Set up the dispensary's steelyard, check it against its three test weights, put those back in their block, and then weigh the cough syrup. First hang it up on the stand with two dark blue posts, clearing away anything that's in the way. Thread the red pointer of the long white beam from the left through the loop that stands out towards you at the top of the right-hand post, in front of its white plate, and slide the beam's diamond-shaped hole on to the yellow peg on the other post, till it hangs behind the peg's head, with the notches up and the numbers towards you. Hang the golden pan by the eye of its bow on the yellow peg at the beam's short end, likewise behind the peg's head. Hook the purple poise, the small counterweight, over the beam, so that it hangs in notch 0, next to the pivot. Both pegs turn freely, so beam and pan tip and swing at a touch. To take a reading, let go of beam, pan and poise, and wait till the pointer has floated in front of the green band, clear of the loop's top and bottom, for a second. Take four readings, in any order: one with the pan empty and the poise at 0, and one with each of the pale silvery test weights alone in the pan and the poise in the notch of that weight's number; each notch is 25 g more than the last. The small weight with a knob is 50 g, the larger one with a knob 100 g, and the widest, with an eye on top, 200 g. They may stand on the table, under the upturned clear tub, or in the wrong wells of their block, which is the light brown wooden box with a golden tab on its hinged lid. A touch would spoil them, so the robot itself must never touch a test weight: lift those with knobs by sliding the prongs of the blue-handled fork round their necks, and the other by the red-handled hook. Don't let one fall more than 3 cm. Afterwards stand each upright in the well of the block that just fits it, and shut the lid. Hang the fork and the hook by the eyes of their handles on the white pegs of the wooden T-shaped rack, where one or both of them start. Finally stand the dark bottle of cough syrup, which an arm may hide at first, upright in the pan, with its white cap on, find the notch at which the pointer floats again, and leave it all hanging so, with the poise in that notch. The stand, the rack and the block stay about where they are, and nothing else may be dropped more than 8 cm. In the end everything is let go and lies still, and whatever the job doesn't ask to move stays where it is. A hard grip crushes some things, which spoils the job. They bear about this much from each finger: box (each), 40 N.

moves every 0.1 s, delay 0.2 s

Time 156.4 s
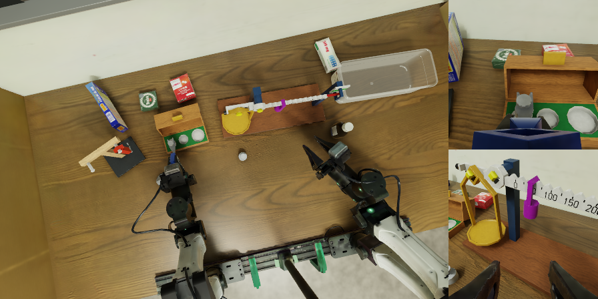C585 R560686272439522576578499563037 L459704263472527592596499529014

L492510508
L492510507
L493507507
L493505506
L493503506
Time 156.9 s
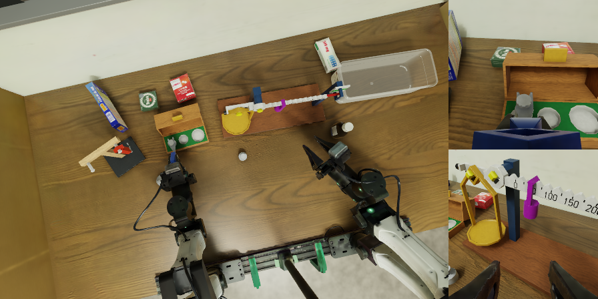C585 R560686272439522576578499563037 L459707264472527592596499529014

L493503506
L493503506
L493503506
L493502505
L495500503
L497500501
